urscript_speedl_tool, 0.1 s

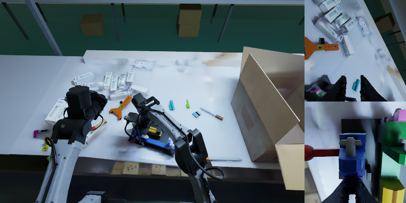R -65 752 394, -24 97 0, 34 9 94, 9. L -220 511 428, 4 48 88, 55 -74 39, 18. Camera 872, -1 78 62, 100 1 0

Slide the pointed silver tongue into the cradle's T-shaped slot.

speedl(in_tool([0.001, 0.011, -0.001, 0.26, -0.01, 0.07]), a=5) # right
rq_move(255) # right
speedl(in_tool([0.000, 0.000, 0.000, 0.00, 0.00, 0.00]), a=5) # left
rq_move(207) # left
